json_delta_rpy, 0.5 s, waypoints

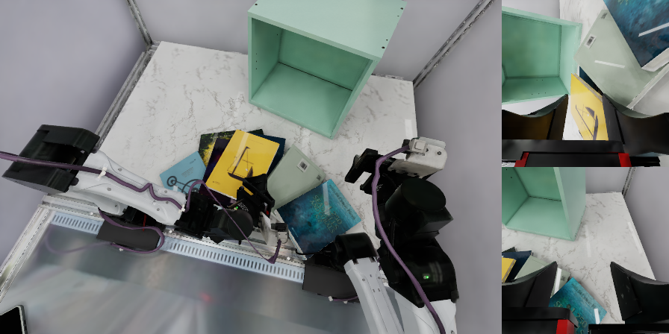R 196 -300 243, 97 -6 -23, -6 -100 -1, 81. L 127 -60 128, 70 -61 -37, -47 -2 -88, 51. Camera -93 -68 717, 41 9 -91, 21 -98 0

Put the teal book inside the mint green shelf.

{"right": {"position": {"x": -1.9, "y": -1.5, "z": 8.7}, "rotation": {"roll": 0.7, "pitch": -1.1, "yaw": -0.4}, "grip": 0.92}, "left": {"position": {"x": -93.3, "y": -47.2, "z": -41.4}, "rotation": {"roll": 9.9, "pitch": -19.9, "yaw": -12.2}}}
